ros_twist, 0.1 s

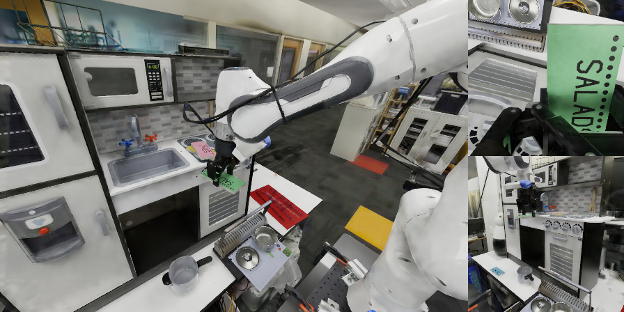R 488 209 533, 9 1 -100, -22 97 -1, 65. Camera 79 524 907, 66 -58 -48, -63 -77 6

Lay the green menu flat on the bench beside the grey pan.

twist: {linear: {x: -0.020, y: 0.095, z: -0.111}, angular: {x: 0.02, y: 0.03, z: 0.44}}
gripper: {position: 0.025}
